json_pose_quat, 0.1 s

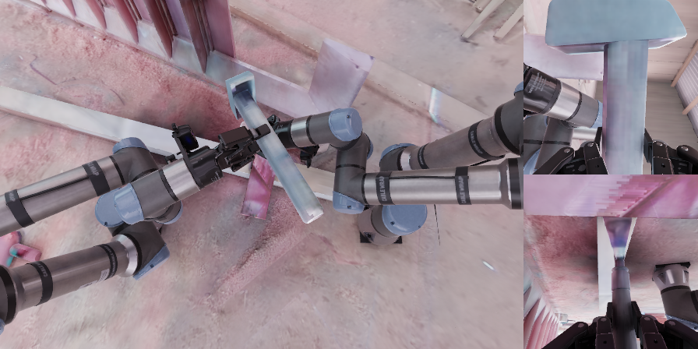R 195 27 245, 11 76 -64, -99 14 0, 25. L 105 -13 493, 50 -87 1, 6 4 100, 48. Camera -167 -17 1109, 29 1 -96, 2 -100 -1
{"right": {"position": [0.195, 0.027, 0.245], "rotation": [0.319, -0.594, 0.686, 0.275], "gripper": 0.025}, "left": {"position": [0.105, -0.013, 0.493], "rotation": [0.692, 0.673, 0.206, 0.159], "gripper": 0.048}}

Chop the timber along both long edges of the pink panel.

{"right": {"position": [0.188, 0.028, 0.267], "rotation": [0.317, -0.602, 0.680, 0.271], "gripper": 0.000}, "left": {"position": [0.132, -0.006, 0.523], "rotation": [0.686, 0.672, 0.229, 0.159], "gripper": 0.008}}
